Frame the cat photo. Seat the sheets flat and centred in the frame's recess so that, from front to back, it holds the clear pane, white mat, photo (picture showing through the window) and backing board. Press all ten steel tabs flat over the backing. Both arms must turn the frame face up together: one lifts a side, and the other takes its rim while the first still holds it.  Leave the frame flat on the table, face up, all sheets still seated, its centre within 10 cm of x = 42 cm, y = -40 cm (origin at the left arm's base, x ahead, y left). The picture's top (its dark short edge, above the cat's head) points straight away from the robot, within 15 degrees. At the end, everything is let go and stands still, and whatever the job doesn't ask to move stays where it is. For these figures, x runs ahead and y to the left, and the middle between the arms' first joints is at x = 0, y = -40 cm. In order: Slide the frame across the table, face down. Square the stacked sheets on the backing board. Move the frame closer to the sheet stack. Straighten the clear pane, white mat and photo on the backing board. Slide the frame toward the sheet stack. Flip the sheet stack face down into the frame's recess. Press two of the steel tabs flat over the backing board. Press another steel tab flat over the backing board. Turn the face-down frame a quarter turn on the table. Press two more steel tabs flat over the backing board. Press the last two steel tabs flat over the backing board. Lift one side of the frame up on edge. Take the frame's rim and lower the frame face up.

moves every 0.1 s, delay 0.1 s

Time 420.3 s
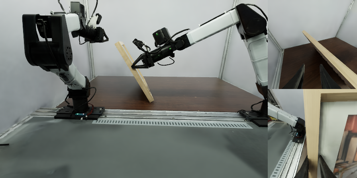C518 R497529423412546493494503600026 L458495460542526587590496457039

R512509522502507481490 L463483519503479502500
R524513528503509480490 L463483519503478502500
R532517533503510479490 L463481519503478502500
R538521537503511479490 L475479514505485501500
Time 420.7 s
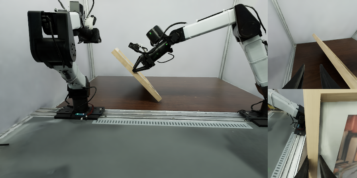C518 R501535421424564490490504599026 L446497465519532593598499480039

R541522542504512480490 L486479509506492500500
R533515543504512485490 L496478505507498499500
R533515543504512487490 L501477503508501498500
R532514542505511487490 L504476503508502498500
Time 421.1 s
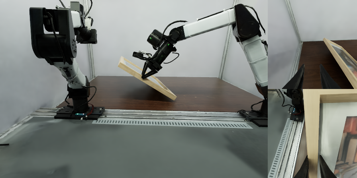C518 R513544425440580492494506600026 L441498467509535593599500490039

R525510537505509490490 L505476503508503498500
R526514537505509489490 L505477503508503498500
R527517537506508488490 L505482503507503498500
R521512536506507491490 L505489502505503499500
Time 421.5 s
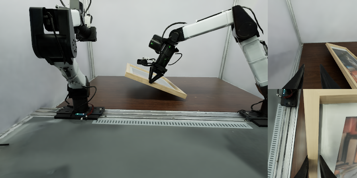C518 R522551428454589493498507600026 L441493467510529595599500490039

R519513535506507490490 L504495501503503499500
R516513534506507490490 L502498501
R511515533506506490490
R508516532506506489490 L500503500
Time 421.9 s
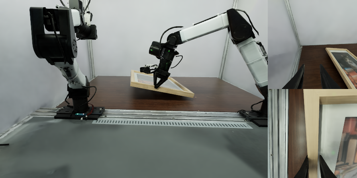C518 R529559430469595493500507600026 L442491468513526596599499487039

R503515531506506490490 L500503499
R500514529506505490490 L500503499
R498513526506505491490 L500504500
R498512523506504492490 L499504500
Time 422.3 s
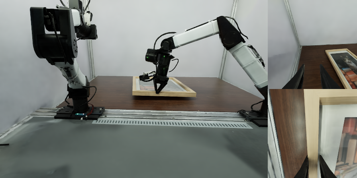C518 R531567433483598493502507600026 L442491468513526596599499487039

R498505521506504496490 L499504500
R503507519505503495490 L499503500
R507509516505503493490 L499504500
R507509515504503493490 L499503500
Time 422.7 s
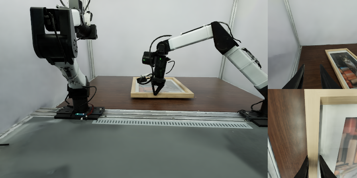C518 R528569435484599495504505600026 L442491468513526596599499487039

R509510514504502492490 L499503500
R512510513503502491490 L500503500
R514508512503502492490 L500503500
R515507511502502492490 L500503500
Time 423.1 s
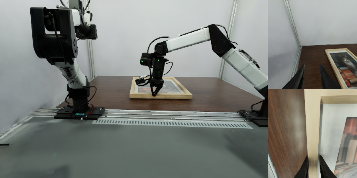C518 R527571436486599497504504600026 L442491468513526596599499487039

R515505510502501493514 L500503500
R515504510502501493500 L500503500
R515502510502501493512 L500503500
R508500514504501496500 L500502500
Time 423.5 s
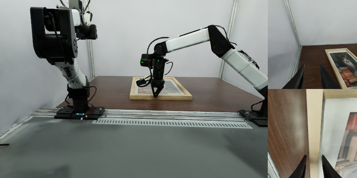C518 R530571434491599494505506600038 L442491468513526596599499487039

R503497514504501499510 L500502500
R502496514504501499510 L500502500
R501497514504501500506
R500497514505501500500
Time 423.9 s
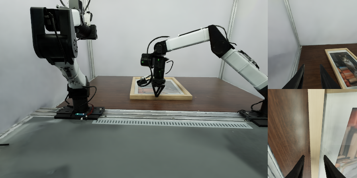C518 R531569434492600494505506600047 L442492468513527596599499487039

R501501514504501500500
R501501514504501500500
R501501514504501500500
R500501514504500500500
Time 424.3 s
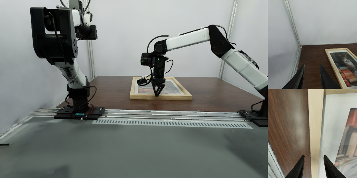C518 R531569435493600495505506600047 L442492468513527595599499487039

R499501512504500500500
R500502510503500500500
R501503506
R500502503
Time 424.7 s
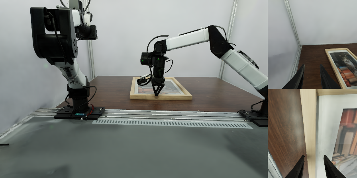C518 R531569437493600498506503600047 L442492468513527595599499487039

hold
hold
hold
hold
